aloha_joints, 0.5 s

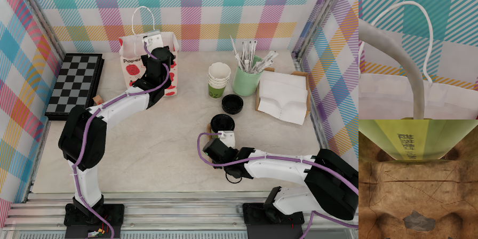R joints 53 75 28 -21 25 46, 209 -149 35, 55 2 -84, 3 -100 0, 13. L joints -34 109 83 20 -44 -11, 519 95 303, 98 18 -8, 19 -98 11, 3. Camera -171 2 949, 51 1 -86, 0 -100 -1
[-0.602, 1.906, 1.456, 0.349, -0.776, -0.187, 0.03, 0.921, 1.308, 0.494, -0.361, 0.434, 0.807, 0.14]

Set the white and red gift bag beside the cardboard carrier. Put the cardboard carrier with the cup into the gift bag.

[-0.601, 1.904, 1.448, 0.348, -0.776, -0.184, 0.00, 0.908, 1.320, 0.494, -0.363, 0.403, 0.780, 0.14]
